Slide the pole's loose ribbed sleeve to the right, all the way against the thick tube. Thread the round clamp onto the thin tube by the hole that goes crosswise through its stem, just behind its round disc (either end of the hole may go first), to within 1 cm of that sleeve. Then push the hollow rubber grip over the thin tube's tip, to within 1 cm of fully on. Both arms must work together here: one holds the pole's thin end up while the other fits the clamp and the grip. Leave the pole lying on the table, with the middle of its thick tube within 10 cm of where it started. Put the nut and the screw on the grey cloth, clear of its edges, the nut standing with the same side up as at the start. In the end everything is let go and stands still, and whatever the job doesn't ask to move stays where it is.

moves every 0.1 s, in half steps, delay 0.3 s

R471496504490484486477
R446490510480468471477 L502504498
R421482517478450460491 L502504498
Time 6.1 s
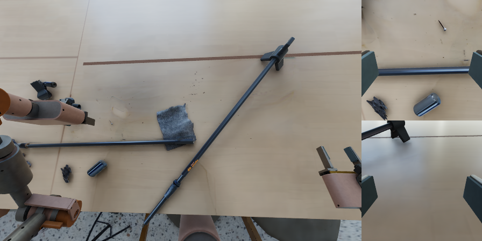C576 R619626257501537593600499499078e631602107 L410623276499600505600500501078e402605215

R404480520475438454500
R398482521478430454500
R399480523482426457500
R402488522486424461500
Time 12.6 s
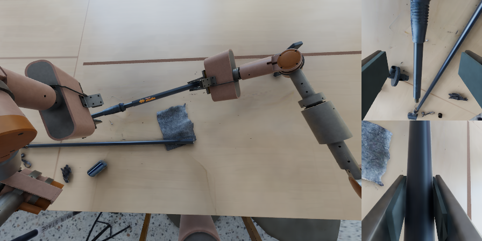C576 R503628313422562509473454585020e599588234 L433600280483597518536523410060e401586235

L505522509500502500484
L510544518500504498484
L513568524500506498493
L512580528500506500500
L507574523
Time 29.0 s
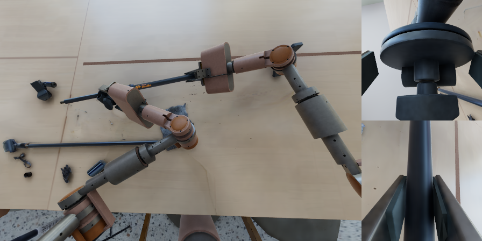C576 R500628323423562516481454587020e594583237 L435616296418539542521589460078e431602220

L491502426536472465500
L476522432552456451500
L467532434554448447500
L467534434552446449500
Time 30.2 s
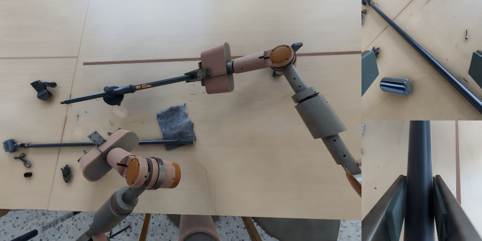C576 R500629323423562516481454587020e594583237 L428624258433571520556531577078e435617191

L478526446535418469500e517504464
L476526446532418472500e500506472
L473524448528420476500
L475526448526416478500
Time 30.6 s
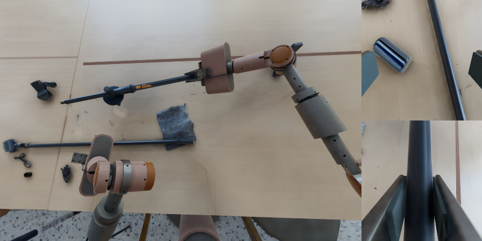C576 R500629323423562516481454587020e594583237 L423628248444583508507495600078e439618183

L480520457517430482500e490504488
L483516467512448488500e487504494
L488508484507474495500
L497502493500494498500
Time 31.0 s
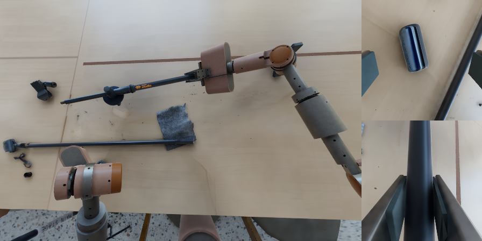C576 R500629323423562516481454587020e594583237 L418632240456590499453478585078e440619178

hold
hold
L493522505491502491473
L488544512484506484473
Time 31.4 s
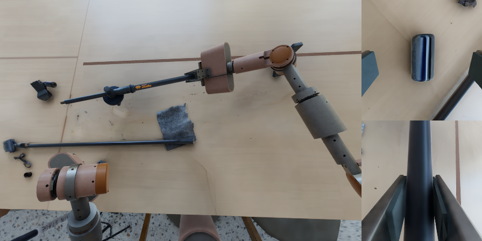C576 R500629323423562516481454587020e594583237 L416634235462592494433477570078e439619177

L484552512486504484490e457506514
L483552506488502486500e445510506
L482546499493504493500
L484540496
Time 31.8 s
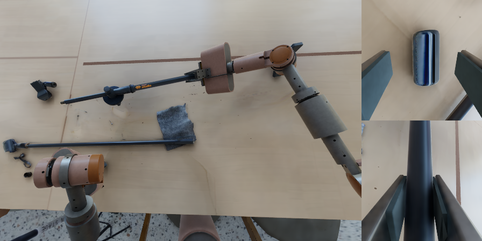C576 R500629323423562516481454587020e594583237 L415640236470595489433487573053e438619178

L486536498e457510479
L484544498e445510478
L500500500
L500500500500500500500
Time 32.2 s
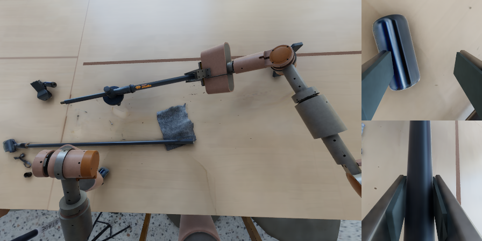C576 R500629323423562516481454587020e594583237 L414643237474596486434493575052e431620179

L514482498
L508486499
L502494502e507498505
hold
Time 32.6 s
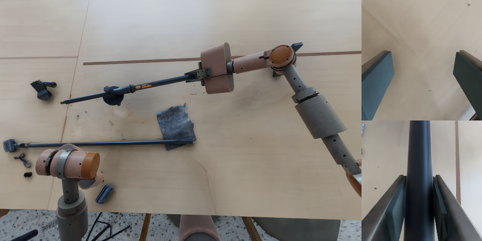C576 R500629323423562516481454587020e594583237 L412648238474596487433492574051e427621178

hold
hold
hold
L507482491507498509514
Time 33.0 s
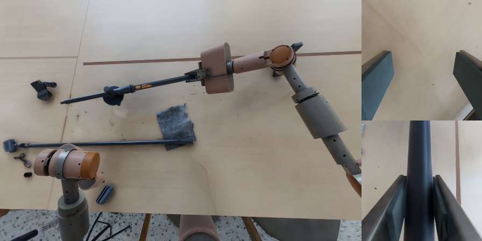C576 R500629323423562516481454587020e594583237 L414646238475596487433492574051e428621179

L516466484514496516514
L531462468515492518500e489506476
L537466457515490520500e492506473
L534480448510490516500
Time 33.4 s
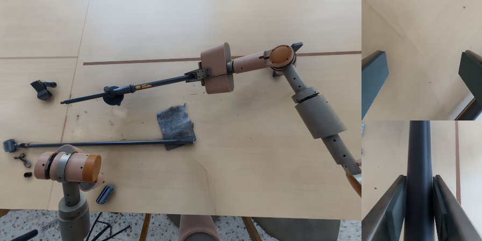C576 R500629323423562516481454587020e594583237 L414643238471595490433487573063e428621178

L537492441506486511500
L538496437505484509500
L540498437505484509500
L532498448505486507500e545494442
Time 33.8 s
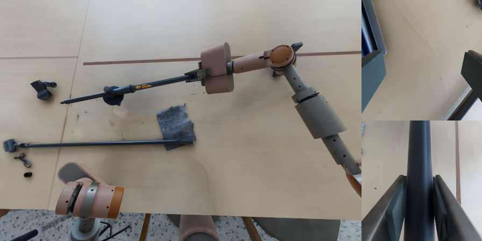C576 R500629323423562516481454587020e594583237 L421638229460591496429472564065e429622172

L524500459503490505500e544492446
L515500478
L505500491
hold
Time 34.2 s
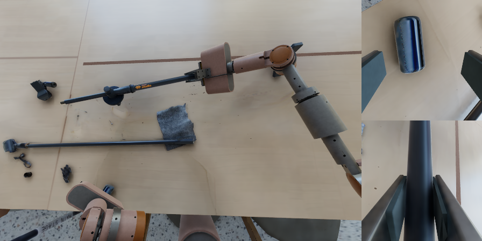C576 R500629323423562516481454587020e594583237 L427637218455589494424466556065e436622162

hold
L492516499489494490486
L484530498481488479486
L478540497479486477495
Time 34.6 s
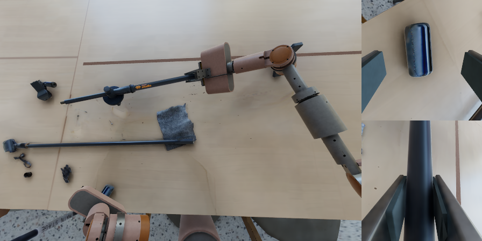C576 R500629323423562516481454587020e594583237 L428637215455589493423465554065e439621159

L479544495481486477500
L481542493490492488500
L485536492
L491530493
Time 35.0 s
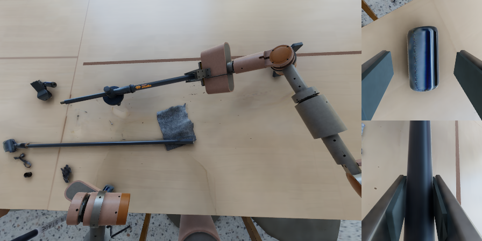C576 R500629323423562516481454587020e594583237 L425643214468592480416482551052e440621161

L491524493
L495512495500500500460
L498504498500500500460
L500500500500500500465
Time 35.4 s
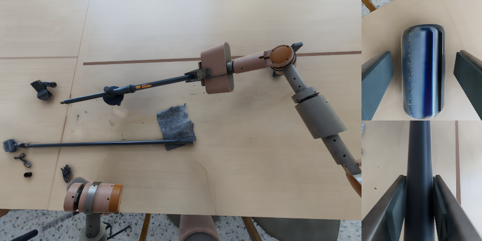C576 R500629323423562516481454587020e594583237 L423650214472593477414486550052e439621159

L500500500500500500465
L500500500500500500465
hold
hold
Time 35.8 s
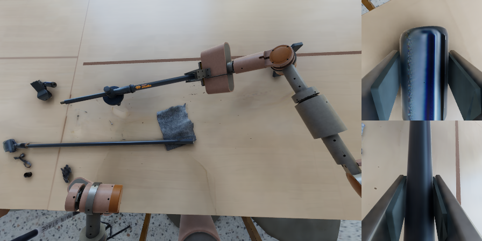C576 R500629323423562516481454587020e594583237 L423651213472593477414486550035e439621158

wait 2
L494482511
L491464523
L479466545498538488490
L469474562494576475490
L457478568496588475490e413508556
L455480570497590479490e490498539
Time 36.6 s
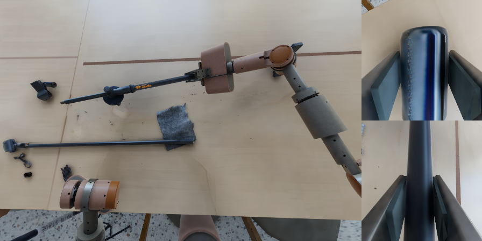C576 R500629323423562516481454587020e594583237 L421647216472593477417489555035e437621163

L455480568501590482490
L460480567500590484490
L458480567500596486490
L453478570504598488490
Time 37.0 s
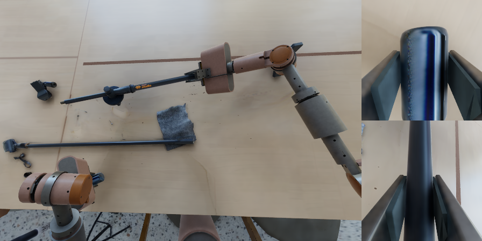C576 R500629323423562516481454587020e594583237 L414643229477597489468503595035e429622172

L454476568505594491490
L456476564507590495490
L454476562510590499490
L450474561512592502490e418504532
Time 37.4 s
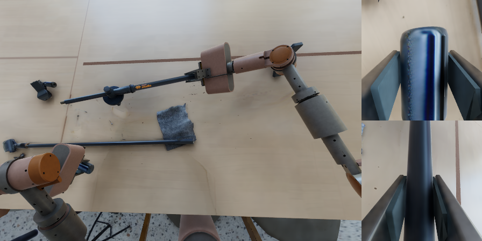C576 R500629323423562516481454587020e594583237 L405639242483598503539504592035e438618181

L452474562512588504490e376510518
L448474561513592510490e351508508
L447474559516592516490
L449472559518590517490
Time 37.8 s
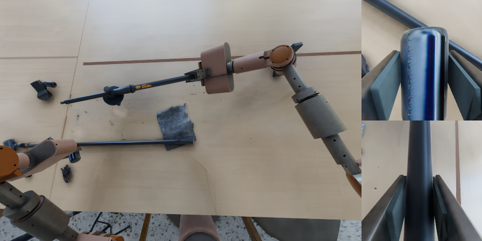C576 R500629323423562516481454587020e594583237 L397635254492598519589498546035e429617189

L453468560517590519490
L455464558519588521490
L459458557522588526490
L463456555524586528490
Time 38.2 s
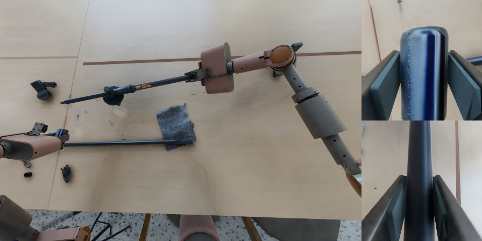C576 R500629323423562516481454587020e594583237 L389630265499595531599505486035e405618189

L468452554526584530490
L470450554528584532490
L484466550522566528490e443468502
L497482544517546523490e471480506
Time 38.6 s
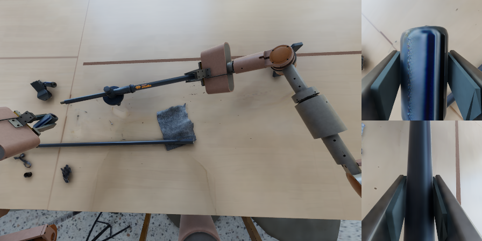C576 R500629323423562516481454587020e594583237 L380620279509588546560532427035e380611188

L521502533508522511490
L537516524
L534514515
L527506508
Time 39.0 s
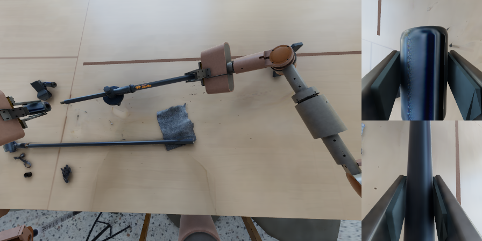C576 R500629323423562516481454587020e594583237 L378615289514584553517551416035e370605188

L514500504
hold
hold
hold
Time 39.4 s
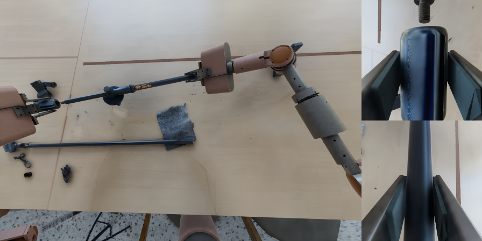C576 R500629323423562516481454587020e594583237 L384617291514584553516551415035e372606190

hold
L504506503
L507512505
L515510506
L521506505
L516502502
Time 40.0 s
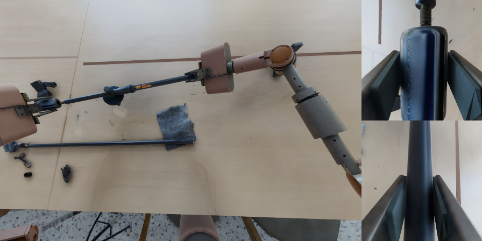C576 R500629323423562516481454587020e594583237 L384617292514583553516551416035e372606190

L506500501
hold
hold
hold
